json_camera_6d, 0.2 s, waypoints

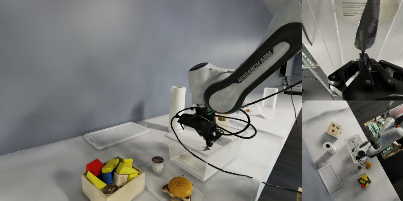R 255 185 639, 28 88 40, -62 -16 77, 9. Camera 359, 3 -98 -19
{"arm": {"position": [0.255, 0.185, 0.639], "rotation": [-0.738, 0.457, -0.497, -0.617, -0.156, 0.772], "gripper": 0.009}}

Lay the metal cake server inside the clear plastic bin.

{"arm": {"position": [0.247, 0.212, 0.647], "rotation": [-0.746, 0.436, -0.503, -0.615, -0.161, 0.772], "gripper": 0.000}}
